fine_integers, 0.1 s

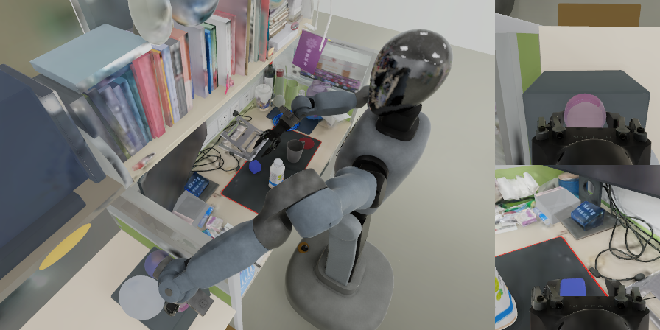R 487 -58 102, 33 73 -60, 90 -44 -3, 68. L 331 678 176, 22 0 -97, 0 100 0, 61. Camera 7 793 1158, 35 -54 -76, -84 -54 0
48733,-5770,10172,-20814,-12692,-10101,6757,33077,67826,17633,75,29154,28,6145

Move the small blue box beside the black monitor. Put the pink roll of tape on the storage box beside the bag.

49532,-8554,10648,-21186,-11417,-10704,6788,33064,67828,17633,74,29160,43,2026
